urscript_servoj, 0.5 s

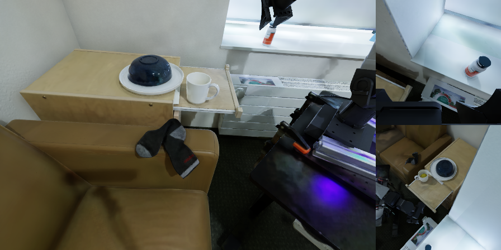R joints -32 112 84 -17 -3 -9, 427 -270 174, 63 -34 -70, -40 -91 8, 70. Camera 92 573 390, 46 -51 -72, -70 -71 6
servoj([-0.5668, 1.9472, 1.4673, -0.2975, -0.0533, -0.1635])
rq_move(13)

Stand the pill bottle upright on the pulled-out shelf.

servoj([-0.7571, 2.2023, 1.6995, -0.0964, -0.0155, -0.0153])
rq_move(8)
